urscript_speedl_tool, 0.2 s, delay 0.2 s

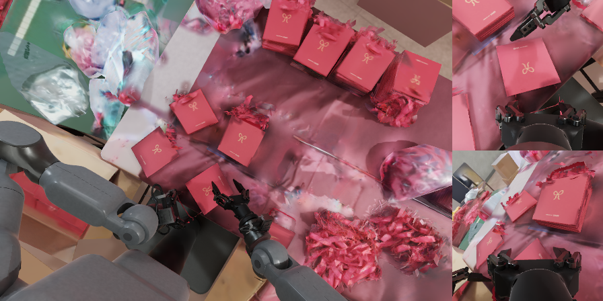R -9 878 -30, -44 60 67, 84 54 7, 89. L -148 907 -116, 29 96 7, 26 -1 -96, 89. Camera 951, 0 100 9, 100 0 0

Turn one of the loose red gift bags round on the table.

speedl(in_tool([-0.016, 0.016, 0.006, 0.01, 0.04, 0.06]), a=5) # right
rq_move(0) # right
speedl(in_tool([-0.006, 0.017, 0.023, -0.01, -0.11, -0.03]), a=5) # left
rq_move(0) # left
